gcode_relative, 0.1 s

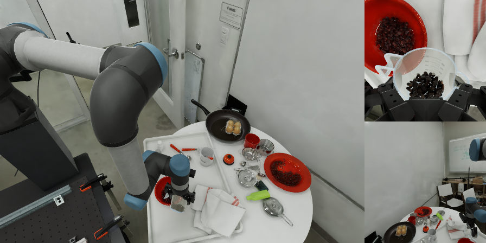R 386 -387 124, -4 -3 -100, 54 -84 1, 75. Camera 175 -684 1019, 42 56 -71, 80 -60 0

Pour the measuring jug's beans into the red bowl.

G91 G1 X-19.6 Y20.7 Z2.0 A0.1 B0.1 C-5.8 S35.3
